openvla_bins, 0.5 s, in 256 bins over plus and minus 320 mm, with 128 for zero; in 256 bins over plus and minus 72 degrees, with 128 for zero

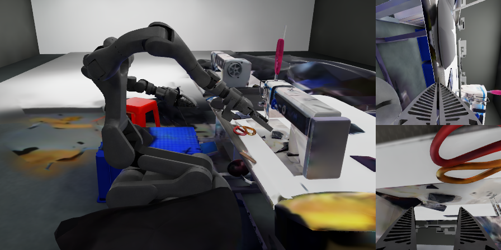R 365 -2 1382, 81 57 14, 7 -34 94, 102. L 36 -116 1790, 93 35 -3, 31 -85 -44, 1. Camera 529, 0 -94 -34

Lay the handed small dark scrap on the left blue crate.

134 130 129 128 129 128 220 106 143 183 137 118 147 0
